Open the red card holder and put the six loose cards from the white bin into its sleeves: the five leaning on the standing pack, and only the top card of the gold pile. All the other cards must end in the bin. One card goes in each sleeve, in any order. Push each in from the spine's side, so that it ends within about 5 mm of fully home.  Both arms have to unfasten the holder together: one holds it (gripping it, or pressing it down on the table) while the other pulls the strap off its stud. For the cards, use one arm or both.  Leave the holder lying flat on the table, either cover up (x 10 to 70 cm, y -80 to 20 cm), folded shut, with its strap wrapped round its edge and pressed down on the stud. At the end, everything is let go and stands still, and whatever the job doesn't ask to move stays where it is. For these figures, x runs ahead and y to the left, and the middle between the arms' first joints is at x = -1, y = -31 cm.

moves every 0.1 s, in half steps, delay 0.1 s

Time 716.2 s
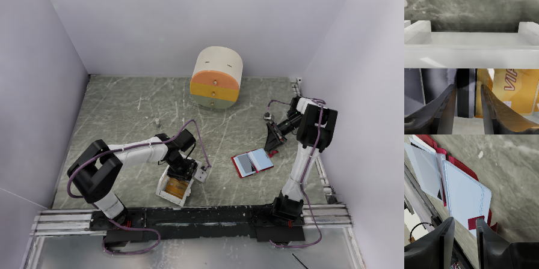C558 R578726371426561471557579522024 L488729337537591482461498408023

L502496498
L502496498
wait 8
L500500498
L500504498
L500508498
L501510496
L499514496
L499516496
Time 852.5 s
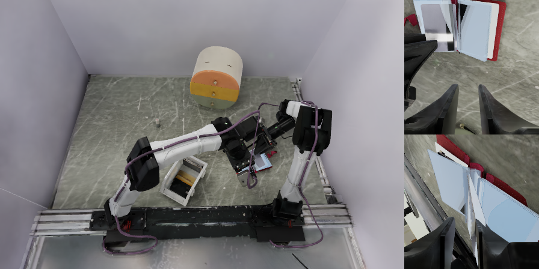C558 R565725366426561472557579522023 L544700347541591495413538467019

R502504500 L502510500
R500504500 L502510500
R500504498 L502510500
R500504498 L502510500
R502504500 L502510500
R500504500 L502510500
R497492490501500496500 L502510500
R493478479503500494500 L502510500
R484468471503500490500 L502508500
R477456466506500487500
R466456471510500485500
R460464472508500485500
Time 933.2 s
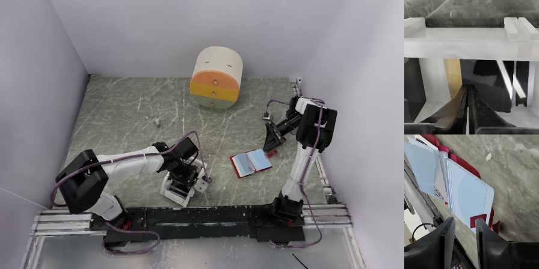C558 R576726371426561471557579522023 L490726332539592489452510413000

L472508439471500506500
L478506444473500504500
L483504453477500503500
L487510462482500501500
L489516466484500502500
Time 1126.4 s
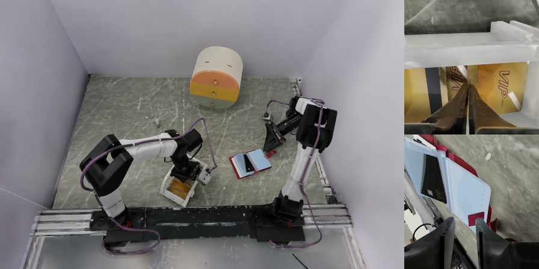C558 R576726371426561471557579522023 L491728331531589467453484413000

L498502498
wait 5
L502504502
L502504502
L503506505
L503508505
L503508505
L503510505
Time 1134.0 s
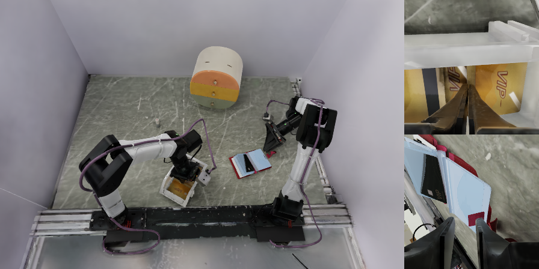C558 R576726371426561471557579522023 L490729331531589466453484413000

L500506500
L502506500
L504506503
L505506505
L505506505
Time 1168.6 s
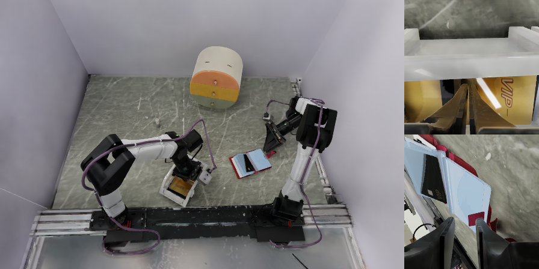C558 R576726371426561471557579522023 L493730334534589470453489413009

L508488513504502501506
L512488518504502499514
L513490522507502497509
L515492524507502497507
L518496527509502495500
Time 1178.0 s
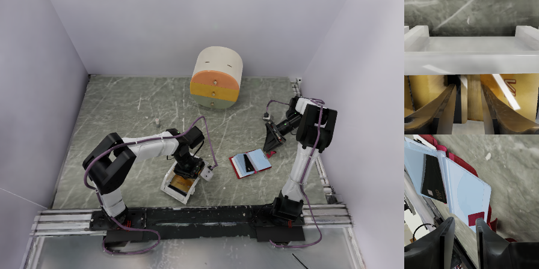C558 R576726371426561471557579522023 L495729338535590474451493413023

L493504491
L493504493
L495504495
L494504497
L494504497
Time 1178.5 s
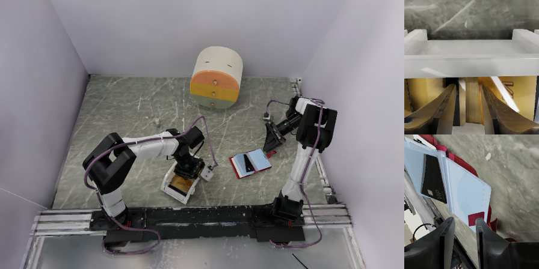C558 R576726371426561471557579522023 L495729337536589473451493413023

L494504497
L494504497
L494504497
L494504497
L494504497
L494504497
L494504497
L494502497
L491486495502500502500
L485470490504500501500
L481470481508500499519
L475472474508500497519
L483474479513500496513
L495474495513498494500
L509474507517500492509
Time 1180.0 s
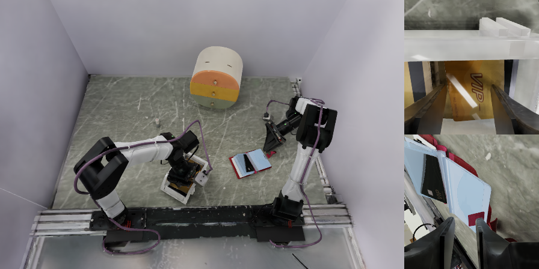C558 R576726371426561471557579522023 L489729331534589470452489413042

L511476510518500490510
L511478510520500491507
L514476516522500489500
L518480519520500491500
L519486523518500490500
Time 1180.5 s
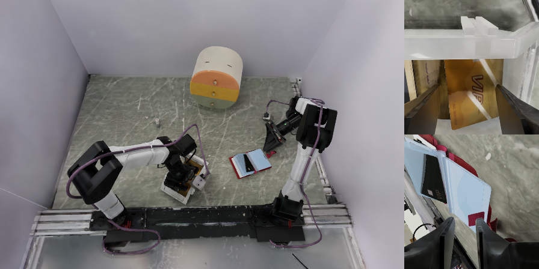C558 R576726371426561471557579522023 L487729328534589471453490413051

L519486525518500490500
L519486525518500490500
L519486525517500492500
L519484525517500492500
L519484525517502492500
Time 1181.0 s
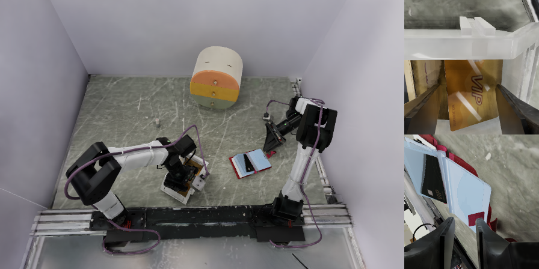C558 R576726371426561471557579522023 L487729328535589472453491412051

L519484525517502492500
L519486523515502492500
L517484521513500492500
L514484516509500493500
L510486512507500495500
L507490505
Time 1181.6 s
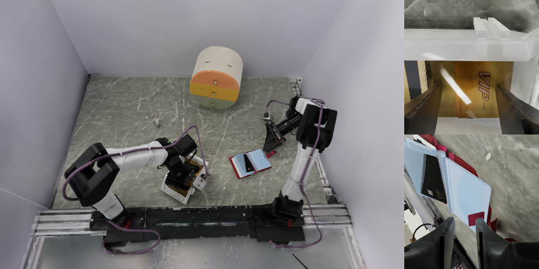C558 R576726371426561471557579522023 L489729331536590477452497412051

L506494503
L506496503
L506494503
L506496503
L504496503
L504496503
L504496503
L504496503
hold
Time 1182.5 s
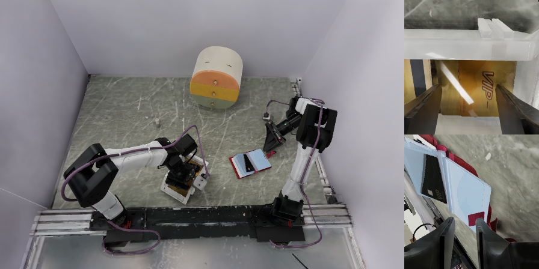C558 R576726371426561471557579522023 L489728331537590478452498412051

hold
L498502498
L497502495
L499502496
L498502498
L498502498
L499502496
L498502498
L495502491
L492502487496500501500
L490502484
L489504480494500501494
L486504474493502503494
L484506471493502503500
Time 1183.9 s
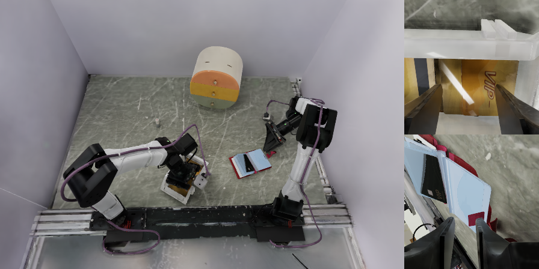C558 R576726371426561471557579522023 L490727332538590479453499412046

L484508473493502503500
L485508478493500503500
L486508482493500503500
L488508482493500503500
L488508482493500503500
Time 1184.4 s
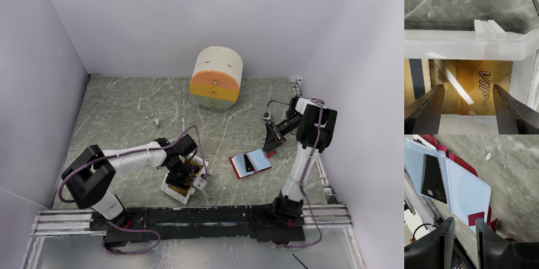C558 R576726371426561471557579522023 L489727330537590478452498412046

L490506484493500503500
L494504489
L499500494
hold
hold
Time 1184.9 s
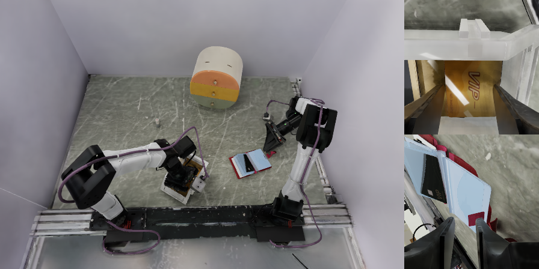C558 R576726371426561471557579522023 L488728328536590475452495412046

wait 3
L501500504
L503500507
L503502507
L503504507
L503504507
L503504507
L503504507
L503504507
L503504507
L503504505
L503504505
L503502505
L505500505
L505498505
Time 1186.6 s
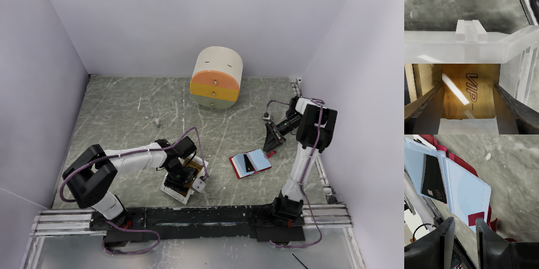C558 R576726371426561471557579522023 L488729328535590475452494412046

L505498505
L505498505
L503498505
L504498503
L502498502
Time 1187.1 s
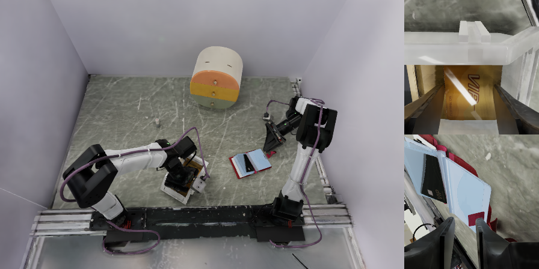C558 R576726371426561471557579522023 L488729328536590475452495412046

L502498502
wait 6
L500502500
hold
L500504500
L498504500
L498504498
L498504498
L498504498
L496504497
L496504497
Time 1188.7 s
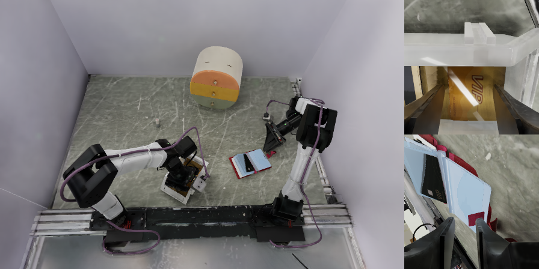C558 R576726371426561471557579522023 L489729329536590476452496412046

L496504497
L497504495
L497504495
L496504497
L496504497
L497504495
L497502495
L496502497
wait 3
L498502498
L498502498
L498504498
L500504498
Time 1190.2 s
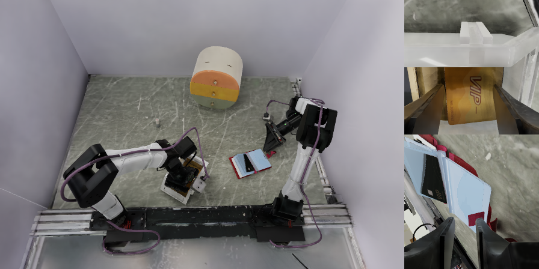C558 R576726371426561471557579522023 L488729328536590475452495412046

hold
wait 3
L500500500
hold
L498500498502500498494
L498500498502500498494
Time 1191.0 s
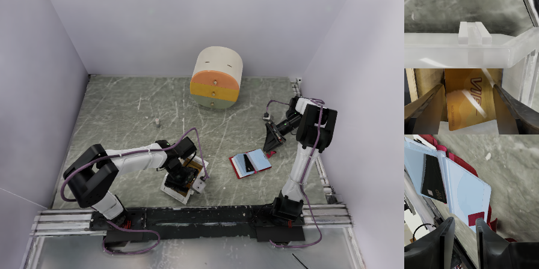C558 R576726371426561471557579522023 L488730328536590475452495412045

L497500495500500500495
L495500495
L493500495
L493500495
L495500495
L495500495
L495500495
L495500495
L495500495
L495500495
L495500495
L495500495
L495500495
L496500497
hold
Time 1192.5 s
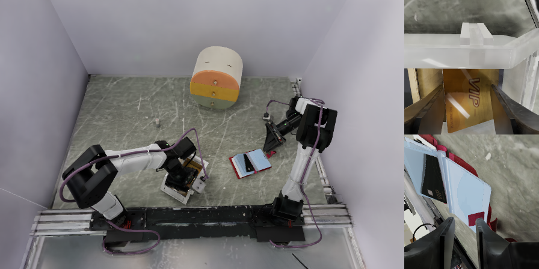C558 R576726371426561471557579522023 L488730328537590476452497412041

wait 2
L496500497
L497498493
L497496495491500505494
L497492495484500510494
L498488500475500517492
L504486503471502518495
L505484505467502518493
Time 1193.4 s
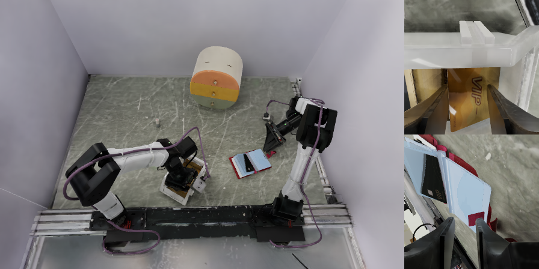C558 R576726371426561471557579522023 L487729327531590470453488413033

L505480505467502518500
L505478505465504515493
L500500500500500500495
L500500500500500500500
L502500500505500497500
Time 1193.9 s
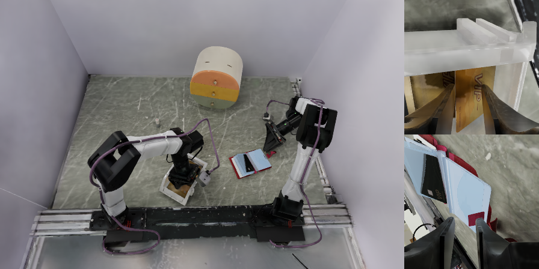C558 R576726371426561471557579522023 L485728326521588457456469416024

L510498514
L514500516
L516500518505500497500
L516498518505500495500
L518500519505500495500
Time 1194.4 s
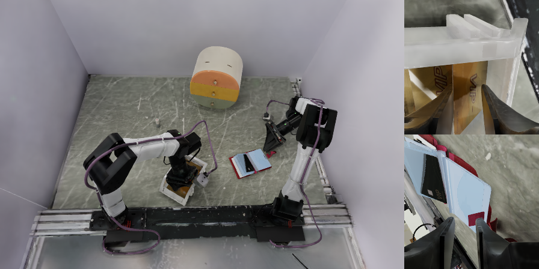C558 R576726371426561471557579522023 L484728325520587456457467416024

L518498519505502495500
L516498516505502495500
L510498512505502497500
L505500507
L505502505
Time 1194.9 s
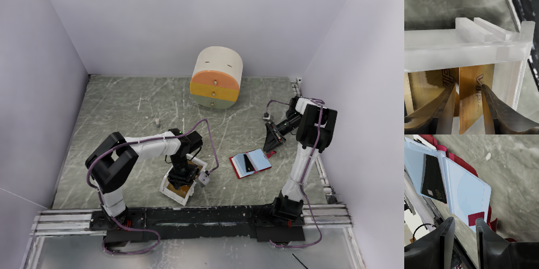C558 R576726371426561471557579522023 L486728326521588456457468416024

L503500507
L502494502498502500500
L498486500494502501500
L497480495490504503500
L492478487485504504500
L486476482483504506495
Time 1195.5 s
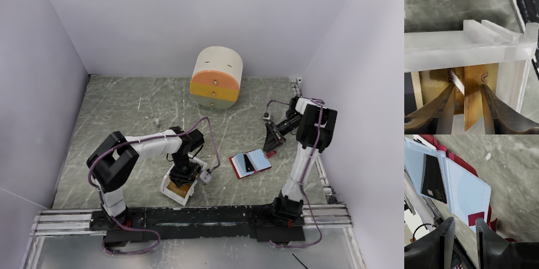C558 R576726371426561471557579522023 L488726328521588457455469416024

L485474478481502505495
L486474474483500504493
L484474471486500502500
L482478469488500502495
L482476467490500501500
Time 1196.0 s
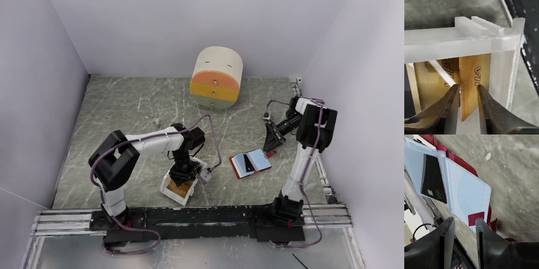C558 R576726371426561471557579522023 L487723327518586453455464418016

L488478472490500501500
L490480474492498499500
L491482477492498499500
L493482479492498497500
L493482479492498497500
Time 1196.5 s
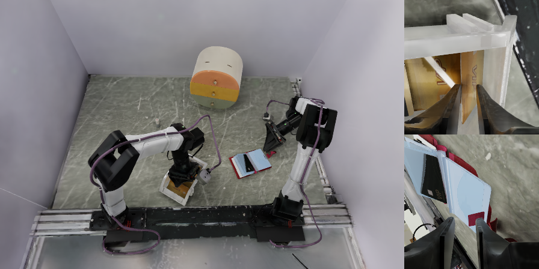C558 R576726371426561471557579522023 L486723326517586452456463418014

L493482479494498497500
L493484481494500497500
L492492483
L492500489
L493506493
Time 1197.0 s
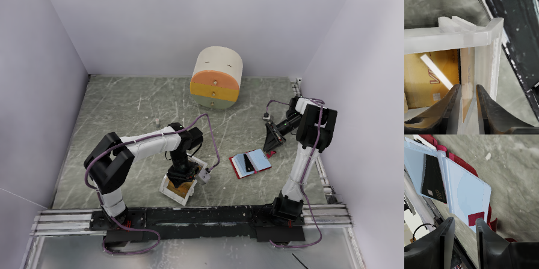C558 R576726371426561471557579522023 L485720323519584450455462419014

L498504498
L500504500
L500504502
L500504502
L500504502
L502504502
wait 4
L501504504500500502495
L503506505500500502495
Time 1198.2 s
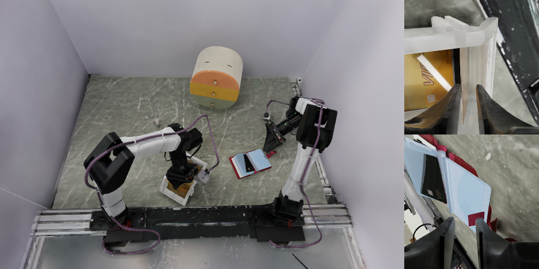C558 R576726371426561471557579522023 L485720323519584449455461419013

L505508505498500502495
L505508507
L507504507
L507500507
L509498507
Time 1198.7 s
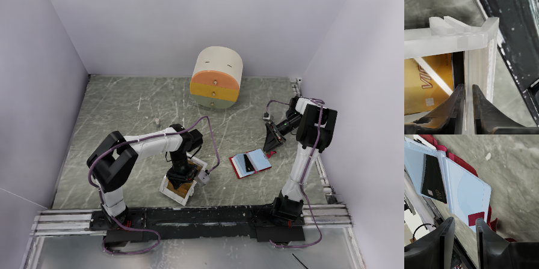C558 R576726371426561471557579522023 L484722323517583448456459420007

L509498507
L509498507
L507498507
L507496507
L507496507
L505496505
hold
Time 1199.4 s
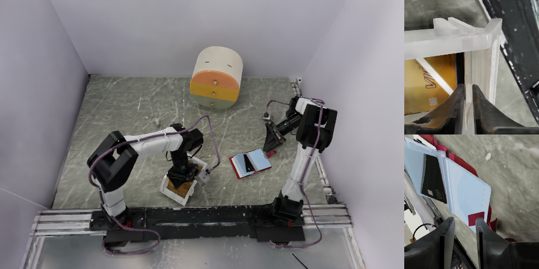C558 R576726371426561471557579522023 L485721324518584448455460420007

L500500500500500502493
L500500500500500502493
hold
hold
hold
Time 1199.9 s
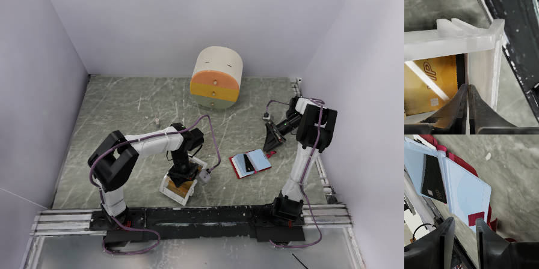C558 R576726371426561471557579522023 L486721324518584448455460420001

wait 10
L503488507
L508476515502498498500
L512454518509500495500
L508440515513500494500
L501426510520500491500
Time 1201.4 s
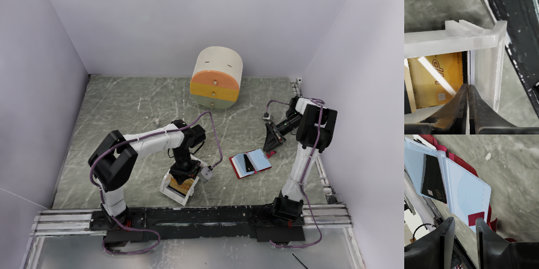C558 R576726371426561471557579522023 L488717326519584450455463419001

L499410510526498488500
L500410514537498481500
L505420521544498478500
L506436525548500479500
L511448534550498477500
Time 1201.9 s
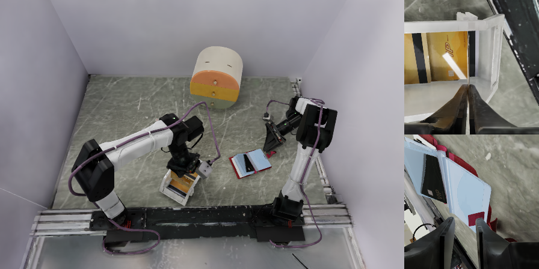C558 R576726371426561471557579522023 L489702329529590466452483414001

L529460540550502475500
L542468544549504471500
L566480546543512470500
L584490548537518469500
L581494544532518472500
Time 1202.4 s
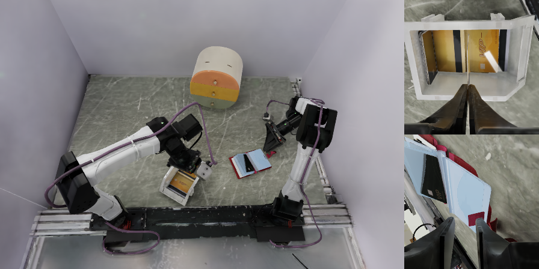C558 R576726371426561471557579522023 L495696334540590485448510415001

L590496545530522472500
L598494548531526470500
L594492548530524472500
L604482549533528468500
L612474548533530464500
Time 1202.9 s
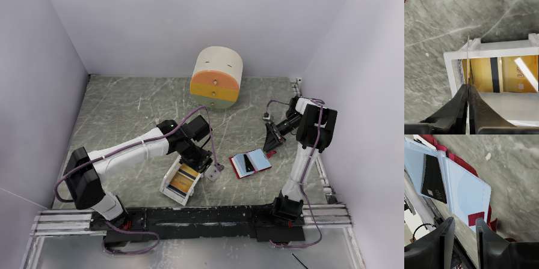C558 R576726371426561471557579522023 L507698338547587489439524424001

L607472546531528464500
L609474544531528464500
L613474543530530462500
L608470536527530464500
L614468537530532462500
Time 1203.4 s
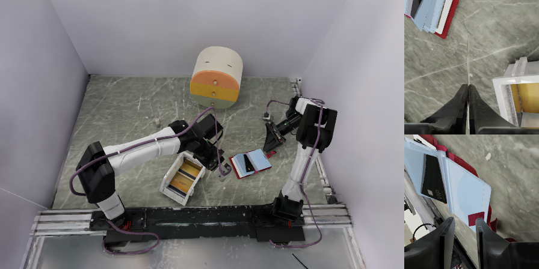C558 R576726371426561471557579522023 L523699345556582492433540438001

L614466537530532460500
L606464533528530462500
L610464534528532462500
L614462535530532460500
L607462530528530462500
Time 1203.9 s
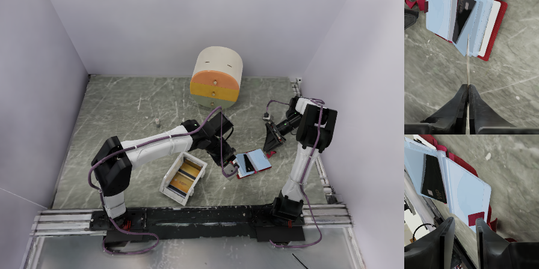C558 R576726371426561471557579522023 L537699350565575491431555453001

L609470530530534460500
L611474530532536458500
L595470526530530462500
L578496521526522461500
L559514514524514461500
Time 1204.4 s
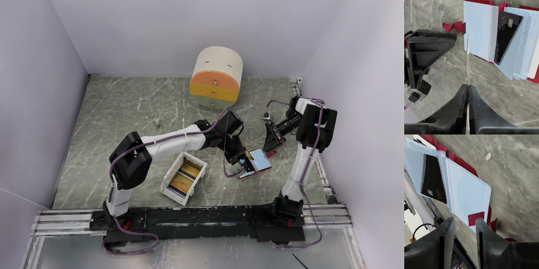C558 R576726371426561471557579522023 L551701355573568489433567470001

L551528511522512461500
L541544508517508466500
L539534510517508468500
L535518509517506468500
L531504509516506470500
